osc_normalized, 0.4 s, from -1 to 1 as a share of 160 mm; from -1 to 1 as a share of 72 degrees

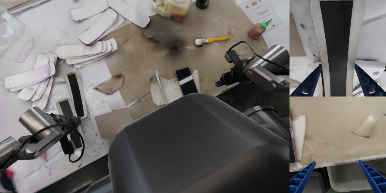R 152 -455 67, 8 -2 -100, -12 -99 1, 101. L 305 283 68, 6 6 -100, 13 99 6, 72. Camera 138 -11 905, 15 -8 -99, -46 -89 0

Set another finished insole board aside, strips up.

[0.194, 0.410, -0.014, 0.000, 0.038, -0.028, -0.99, 0.203, 0.699, 0.003, 0.035, -0.027, -0.071, -0.12]
